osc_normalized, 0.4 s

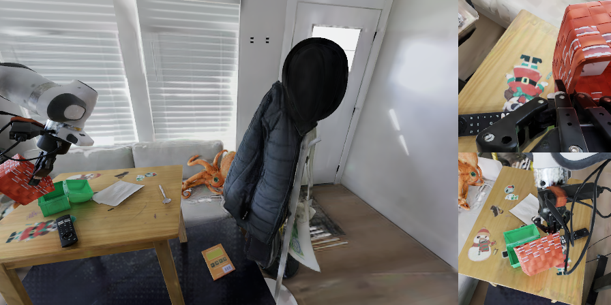R 500 197 156, -35 47 -81, 72 69 9, 3. Camera 15 -434 478, 92 2 -39, 3 -100 1

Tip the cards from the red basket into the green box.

[-0.004, 0.083, -0.001, 0.003, 0.085, -0.047, 0.99]
